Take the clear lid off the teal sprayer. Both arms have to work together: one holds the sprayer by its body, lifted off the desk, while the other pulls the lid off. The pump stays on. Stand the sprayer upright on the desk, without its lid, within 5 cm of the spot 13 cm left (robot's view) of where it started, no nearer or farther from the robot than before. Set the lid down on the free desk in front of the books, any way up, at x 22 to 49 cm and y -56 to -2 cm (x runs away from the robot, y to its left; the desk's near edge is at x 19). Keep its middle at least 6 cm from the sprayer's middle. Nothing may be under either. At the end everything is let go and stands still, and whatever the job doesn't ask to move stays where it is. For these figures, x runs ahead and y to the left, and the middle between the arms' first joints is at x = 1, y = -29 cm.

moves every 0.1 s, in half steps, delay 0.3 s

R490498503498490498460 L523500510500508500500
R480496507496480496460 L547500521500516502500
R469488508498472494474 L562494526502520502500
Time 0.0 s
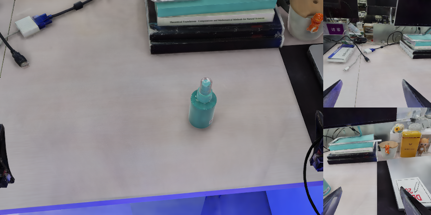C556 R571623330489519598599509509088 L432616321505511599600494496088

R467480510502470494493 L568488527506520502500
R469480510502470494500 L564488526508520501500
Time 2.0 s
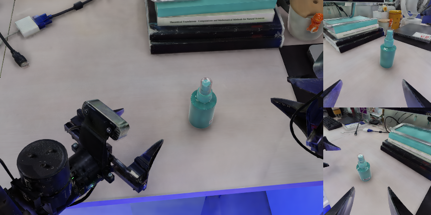C556 R546619338426540555560502580049 L494636333567518572574499432088

R484494499498484498500 L529508510500514502500
R486494499498486500500 L524508508500510502500
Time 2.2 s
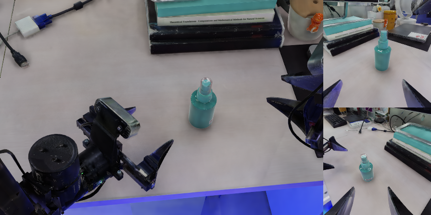C556 R545619338423541549555502584049 L498638334571518568570499428088

R490496497498488500500 L520510505500508502500
R490496495500490500500 L516506505502508502500
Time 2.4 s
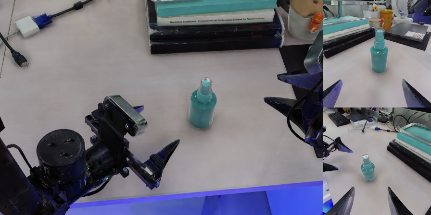C556 R543619339422542546551502586049 L501638335574518565567499425088

R490494497500490500500 L514506505502508502500
R490494497500490500500 L514504505500508500500
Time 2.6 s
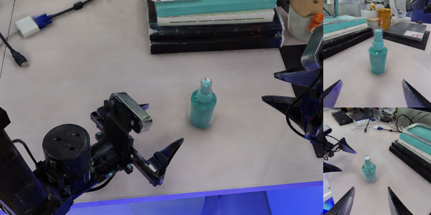C556 R543619339421543543549503587049 L503639336575519564565499424088

R492494497500492500500 L514506503500506500500
R492496495500492500500 L512504503500506500500
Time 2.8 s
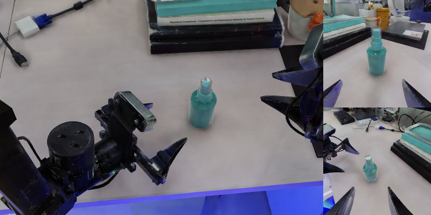C556 R542619339420543542547502588049 L504640337576519563564499423088

R494496496500494502500 L506502500
R496496496 L504498498
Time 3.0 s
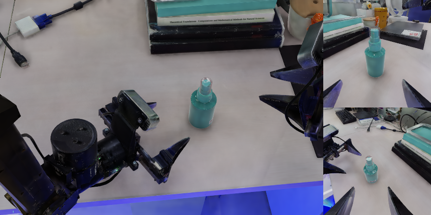C556 R542619339419544540545502589049 L505640338577519561562499422088

R496494496
R496494496
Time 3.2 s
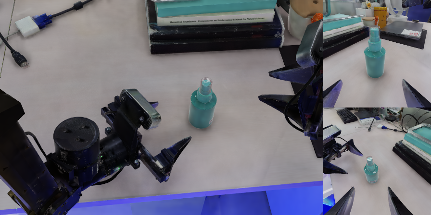C556 R541619339419544538544502590049 L506641338578519560562499421088

R498496498
hold
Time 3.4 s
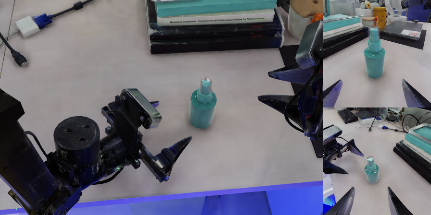C556 R541619339419544538543502590049 L506641338578519560562499421088

hold
hold
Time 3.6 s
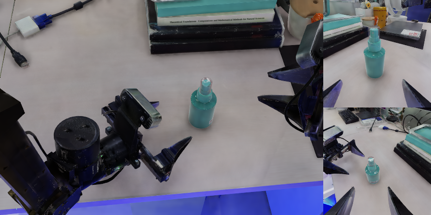C556 R541619339418544538543503590049 L506641338578519560561499421088

hold
R492500501 L523506516
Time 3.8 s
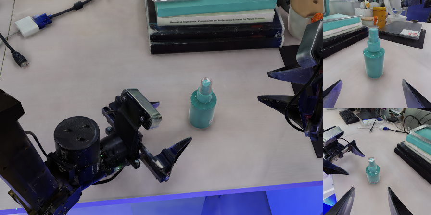C556 R541619339418543537543503590049 L506641338578519560561499421088

R484500505 L546514531
R475500512 L558520538
R473504516 L557524540
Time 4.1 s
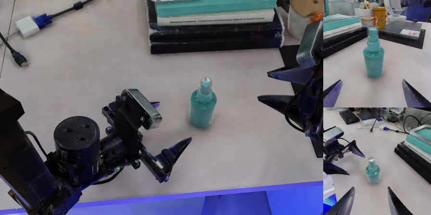C556 R540618338418543537542503591049 L507641338578519560561499421088

R481502515 L538518529
R481502517 L525514520
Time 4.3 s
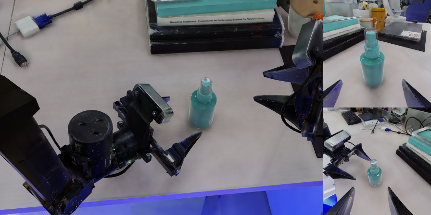C556 R538618338417543536541502591049 L512642342579518559560500420088

R473502518 L523510518
R469502520 L521508513498498502472
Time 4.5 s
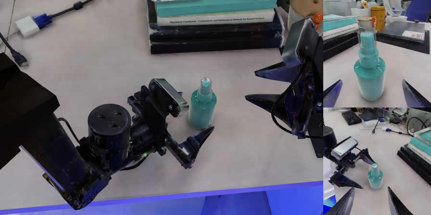C556 R535618339417543535540503591049 L517644345579518559560500420088

R468502522 L513508509498498502472
R483502517 L506506506500498500460
